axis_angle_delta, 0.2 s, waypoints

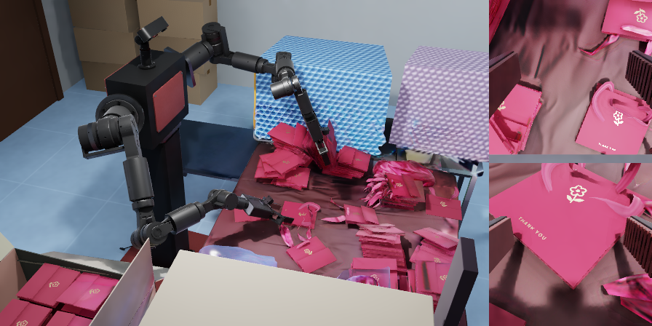R 518 -43 33, 57 62 -54, 74 -67 1, 85. L 616 143 207, 34 16 -93, 46 -89 1, 84. Camera 866 -1473 1280, -28 77 -56, 94 34 0

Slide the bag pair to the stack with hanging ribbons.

right position: 0.0 0.0 -0.1; rotation: 0.88 -0.47 0.03 1.1; gripper: 8.6
left gripper: 8.5
